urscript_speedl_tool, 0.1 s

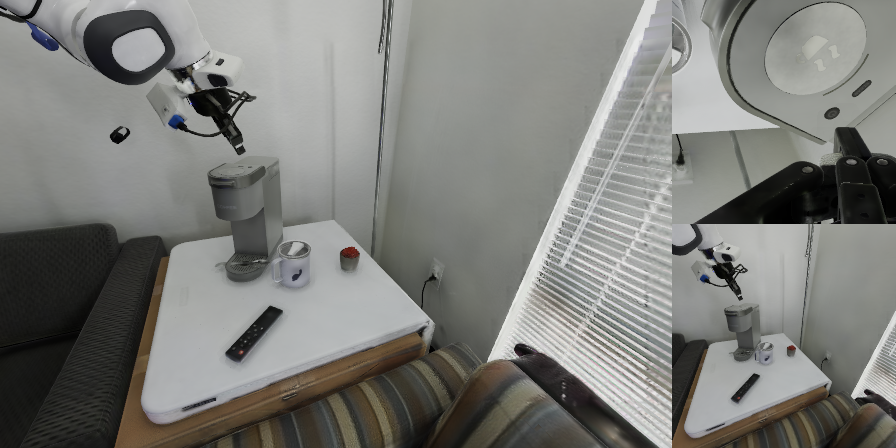R -230 141 672, 17 85 49, -59 -31 75, 1. Camera 500, 2 45 89, 100 -3 0

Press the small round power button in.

speedl(in_tool([-0.010, 0.012, 0.026, 0.00, 0.00, 0.00]), a=5)
rq_move(254)
